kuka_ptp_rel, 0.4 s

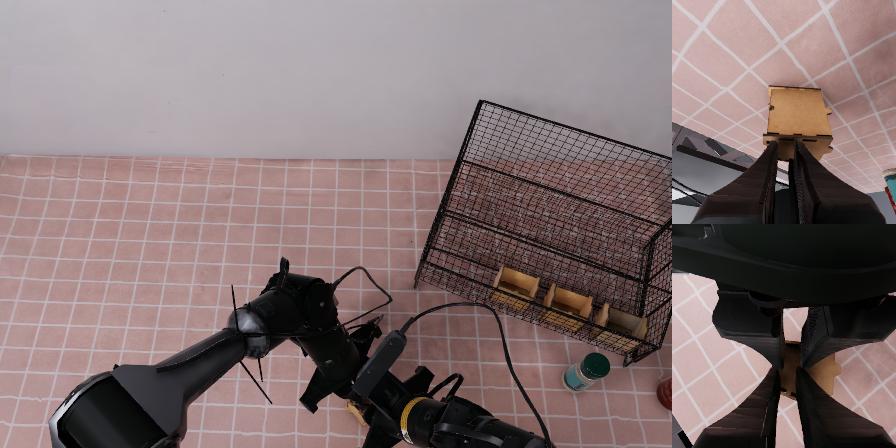R joints 52 82 -35 -7 17 8, 188 -47 78, 29 37 -88, 78 -62 0, 14. L joints -42 111 -76 -33 61 -75, 208 -28 77, -31 -36 -88, 76 -65 0, 12. Camera 18 8 939, 47 0 -88, 0 -100 1

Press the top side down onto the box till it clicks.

R: PTP_REL {A1 -0.25, A2 0.64, A3 0.80, A4 0.13, A5 -1.01, A6 -0.35}
R: GRIP(14.2)
L: PTP_REL {A1 -0.09, A2 0.71, A3 0.46, A4 -0.17, A5 -0.86, A6 1.00}
L: GRIP(11.0)
